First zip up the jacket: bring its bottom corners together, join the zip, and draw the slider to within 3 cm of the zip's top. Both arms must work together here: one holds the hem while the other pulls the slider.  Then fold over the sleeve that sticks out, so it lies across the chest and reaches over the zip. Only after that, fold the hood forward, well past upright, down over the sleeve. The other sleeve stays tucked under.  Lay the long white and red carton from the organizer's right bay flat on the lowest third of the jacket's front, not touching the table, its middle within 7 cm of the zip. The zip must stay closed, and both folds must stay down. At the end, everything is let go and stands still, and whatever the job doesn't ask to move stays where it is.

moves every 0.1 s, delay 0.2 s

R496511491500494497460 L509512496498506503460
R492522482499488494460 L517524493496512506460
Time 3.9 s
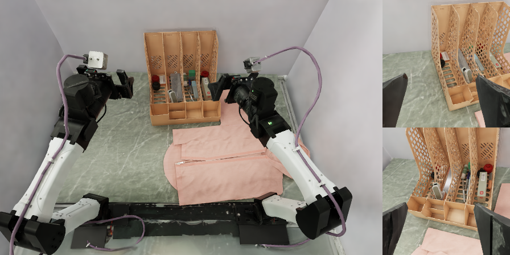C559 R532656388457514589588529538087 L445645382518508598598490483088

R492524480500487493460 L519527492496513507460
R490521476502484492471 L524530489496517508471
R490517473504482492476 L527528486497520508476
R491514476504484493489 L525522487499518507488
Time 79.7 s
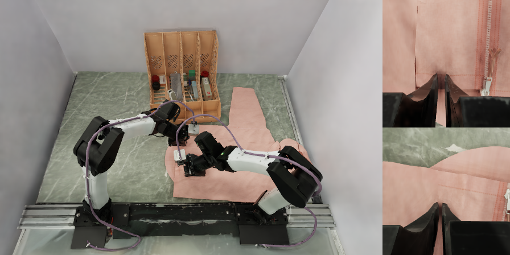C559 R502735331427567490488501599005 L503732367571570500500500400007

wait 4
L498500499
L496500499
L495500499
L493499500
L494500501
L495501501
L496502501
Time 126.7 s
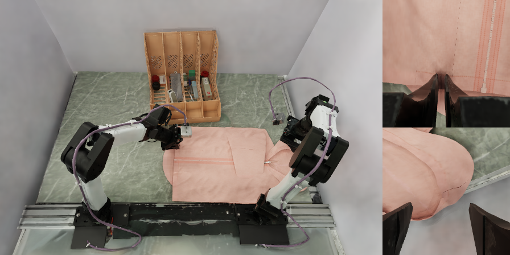C559 R622724364493599509546495589074 L495732364571570507511499401006

R517499499492502491500
R515499498492502492500
R513498497493502492500
R512497497493501493500
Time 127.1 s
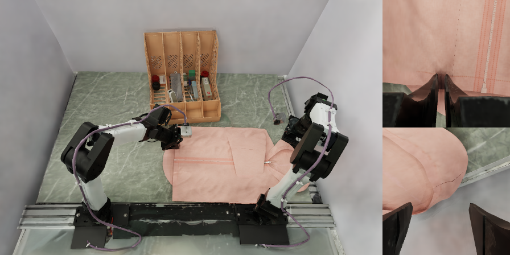C559 R626725366501600505546495588074 L495732364571570507511499401006

R512497497493501493500
R511497497494501494500
R508496496494501495500
R505495494495501496500
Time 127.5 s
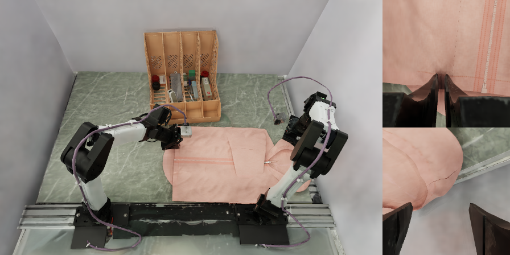C559 R629726367505600502547496588074 L495731364571570507511499401006

R504494494496501496500
R503494494496501497500
R503494494496501497500
R502495494496501498500
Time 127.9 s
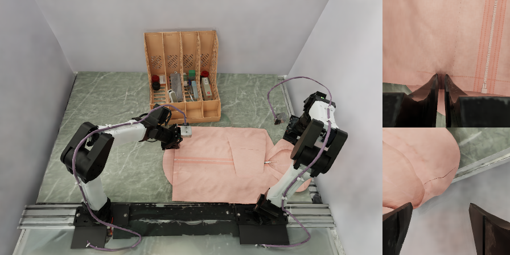C559 R630726367507600501547496588074 L495731364571570507511499401006

R501496495497500499500
R499499494497500500500
R498500495
R498501497
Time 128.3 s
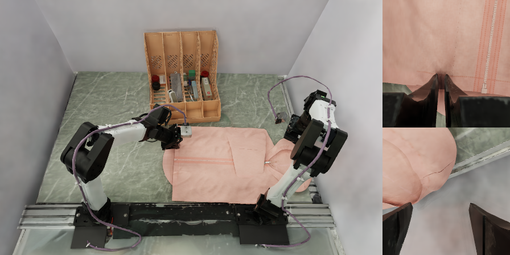C559 R631725367510600501547495588074 L495731364571570507511499401006

hold
hold
hold
R500509498
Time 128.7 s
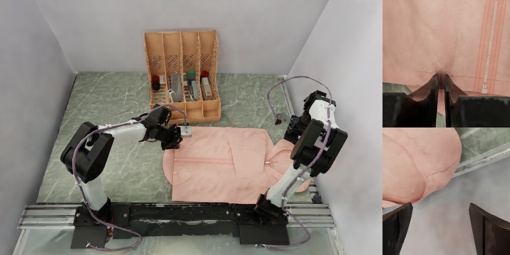C559 R631725366509600498547497588074 L495731364571570507511499401006

R500517495500501500500
R500517495
R501521493
R502519496
R502521495501502500500
R502517496
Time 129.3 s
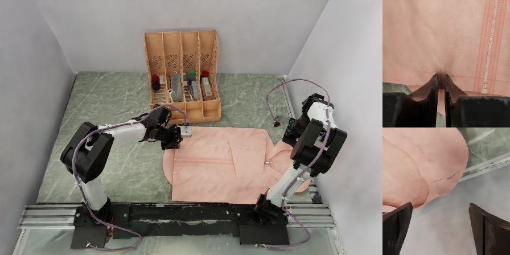C559 R630728364509600497547499588074 L495731364571570507511499401006

R503514497
R504514496
R503515494
R503516493
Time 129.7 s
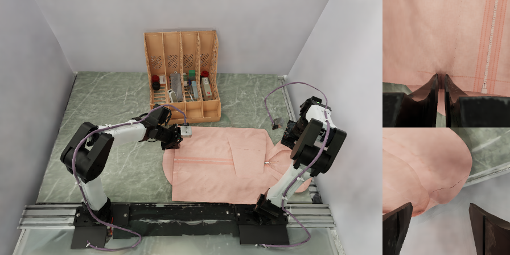C559 R630732364509600497547498588074 L495731364571570507511499401006

R503516494
R503515495500502500500
R504512496
R504509496
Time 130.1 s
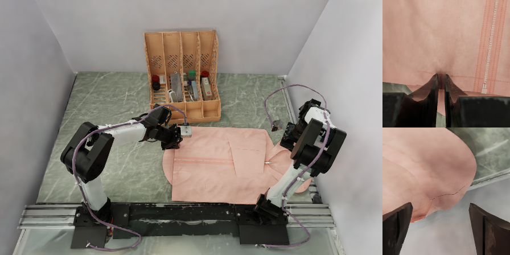C559 R630735363509600497548498588074 L495731364571570507511499401006

R503507496500502500494
R502507495500502500494
R502507495500502500488
R502507495500501500488
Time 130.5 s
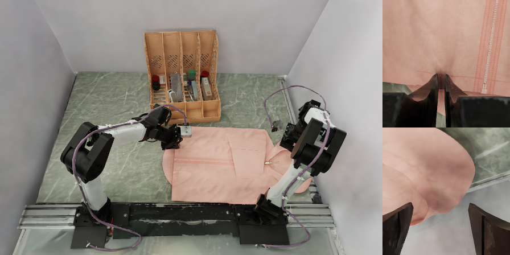C559 R630736363509600498548498588071 L495731364571570507511499401006

R502505496500501500488
R502503498500501500488
R501501500501500500488
R500500500500500500488
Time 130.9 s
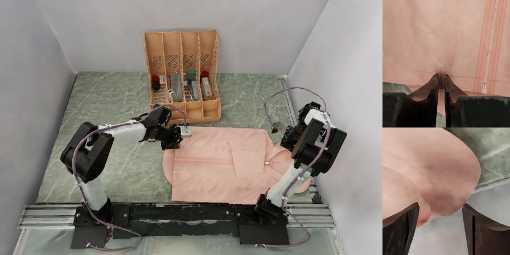C559 R630737362509600497550498587055 L495731364571570507511499401006

R500500500500500500488
R501499502501500500488
R501499502501499500488
R501499502501499500494
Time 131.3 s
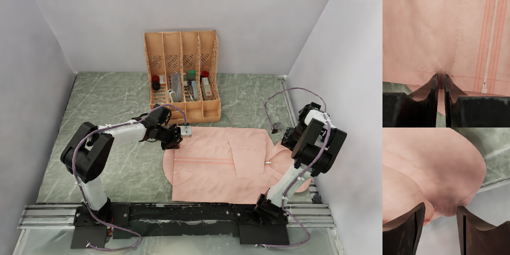C559 R630738361509600497550498587041 L495731364571570507511499401006

R501499502501499500494
R501499502501500499494
R501499502500500499504
R501499502
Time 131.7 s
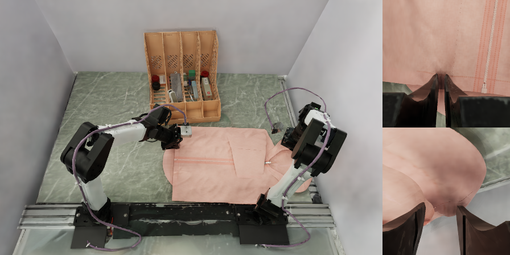C559 R630738361509600497550498587040 L495731364571570507511499401006

R501499502
R501499502
R501499502
R500499502
R500499502
R500499502
R500499502
R500499502
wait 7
R498486501501500492500
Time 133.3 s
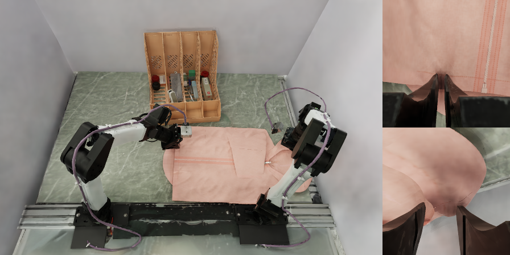C559 R630738361509600497550498587040 L495731364571570507511499401006

R494472501500500483500
R487460500500500475500
R480451498501501471500
R472454492500502471500
R469461489499503471500
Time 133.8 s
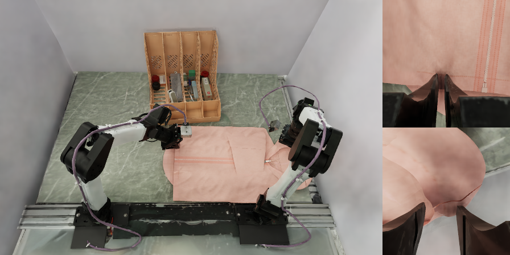C559 R629731364524597497547491588040 L495731364571570507511499401006

R464473486497503472500
R461479485497504473500
R471486484498505479500
R471492484499505480500
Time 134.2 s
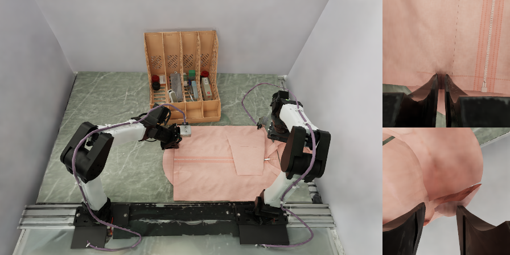C559 R618719366550586500540477588040 L495731364571570507512499401007

R472498484498505478500
R478501484497506480500
R479502484498506481500
R484499485499506483500
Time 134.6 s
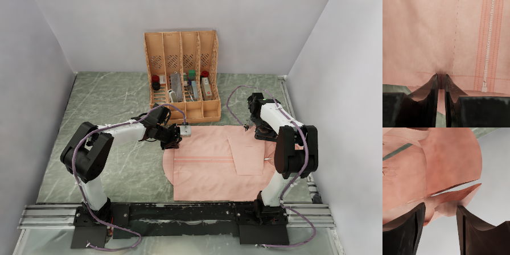C559 R606716366565576501535470589040 L495731364571570507511499401007

R491498487499505488500
R495497489500504492500
R499496490501504497500
R500496491501503499500
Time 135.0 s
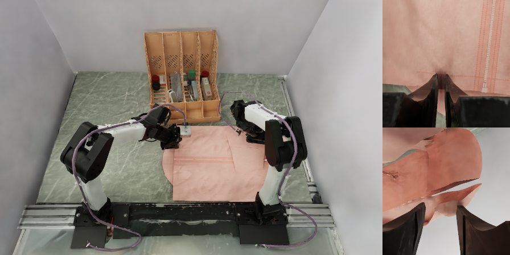C559 R601717365575566499531466589040 L495731364571570507511499401007

R500496493501503499521
R500496493500503499521
R500496494500502499517
R500496495 L499500502
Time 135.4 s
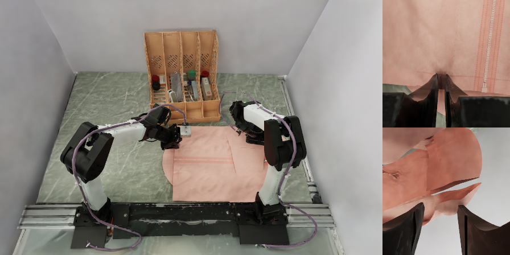C559 R601717364576565498533464587051 L495731364571570507511499401006

R501497496497499499500 L498501503
R501498497497499499500 L498501503
R501498498 L498501503
R496487499 L498501502
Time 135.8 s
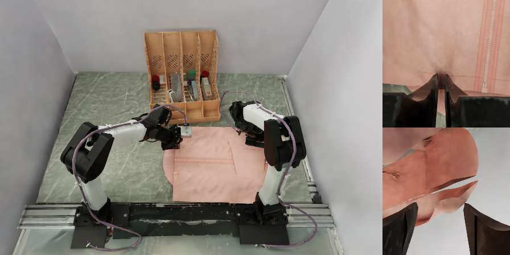C559 R600717363577564497535463586060 L496731364572570507510499401007

R491477500
R488468500 L499501501
R489464498
R496472492502501509494
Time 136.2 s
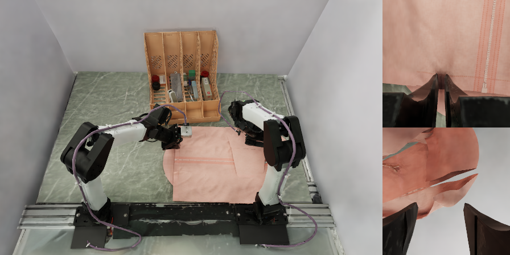C559 R599714363577563496533465587060 L496731364572569507510499401006

R503480489504502517494 L499501501
R508489487506503524488 L498501500
R512494488506502527488
R512502491506501529488
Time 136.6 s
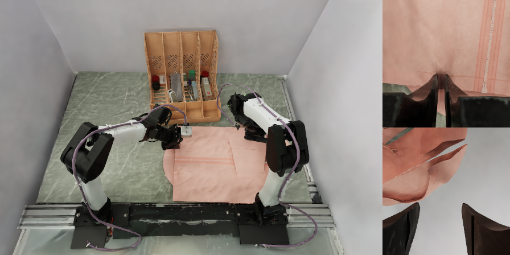C559 R597705362572569499537463585054 L496731364572569507510499401006

R509508493505499530488
R508510494505497530488
R506510496507497531488
R506509497508496531488
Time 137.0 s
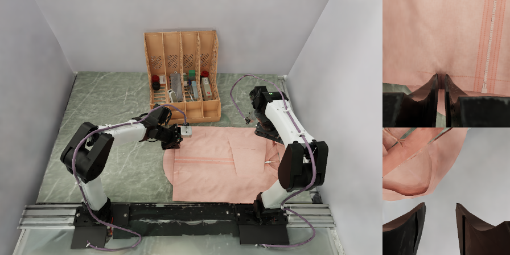C559 R603701357552585501551468580037 L496731364572569507511499401006

R505507498509496531488
R504507500510495531488
R503506502511495531488
R502503503512494531490
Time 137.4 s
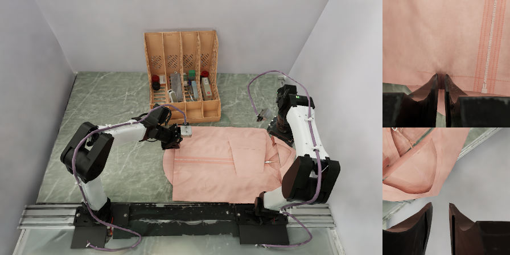C559 R607701353531595505560476576022 L496731364572569507511499401006

R502500503513494531492
R502496504514494531494
R502494505515495531495
R504501504513494528500
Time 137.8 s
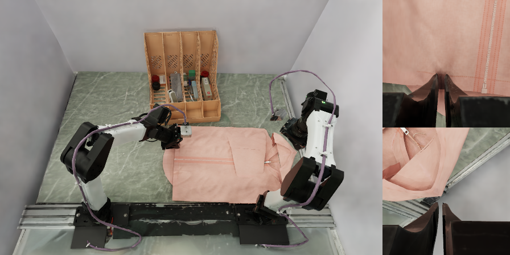C559 R611703349502599512568490572003 L495731364572569507511499401006

R505509503511494525500
R502522502509493518500
R500530502508493512500
R485533504507494508500
